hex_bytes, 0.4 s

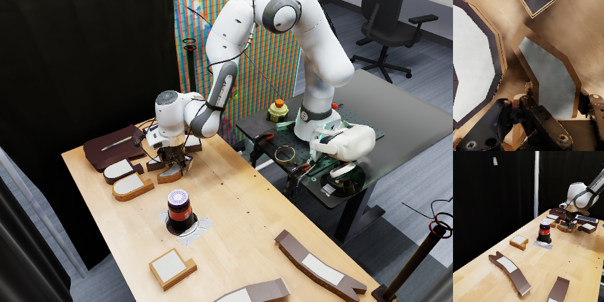R -190 926 884, -1 100 3, 92 2 -38, 52. Camera 940, 0 68 73, 100 0 0

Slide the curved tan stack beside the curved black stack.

7FE8077E88107F87F9DD9
